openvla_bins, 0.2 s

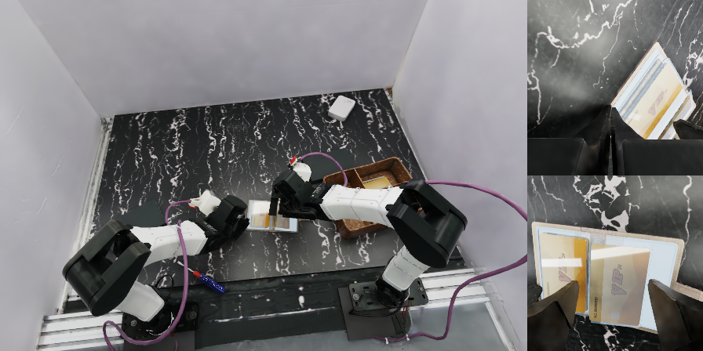R 59 103 945, -25 -1 97, 96 12 25, 68. L -60 141 947, 14 -14 98, 60 -78 -19, 0. Camera 891, -2 -54 -84

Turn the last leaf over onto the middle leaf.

128 128 128 128 128 128 190 128 128 128 128 129 129 0
